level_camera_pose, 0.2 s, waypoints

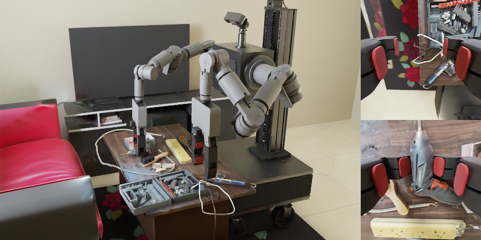R -223 855 1816, -4 100 -4, -28 3 96, 30. L 96 713 1369, -1 100 0, -31 0 95, 106. Camera 870, 0 34 94, 100 0 0
R444714704496600496472503596030 L524678592499600500469500595106

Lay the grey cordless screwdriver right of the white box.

R445705705496600495472503596020
